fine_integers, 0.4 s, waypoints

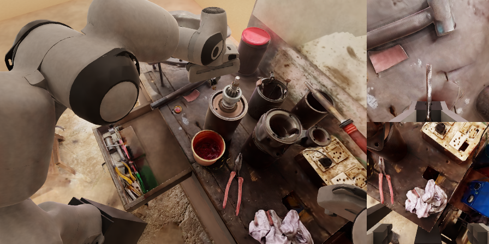R 328 -306 314, -2 0 -100, 1 -100 0, 78. L 680 140 133, -8 -18 -98, 66 -75 8, 4. Camera 149 3 770, 43 22 -88, 47 -88 1
32841,-30621,31427,-31402,-106,308,7800,67963,14035,13331,28027,10490,-2050,412

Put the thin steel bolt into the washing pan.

32845,-30621,31431,-31402,-104,305,7800,72909,20283,22977,28183,10083,1443,0
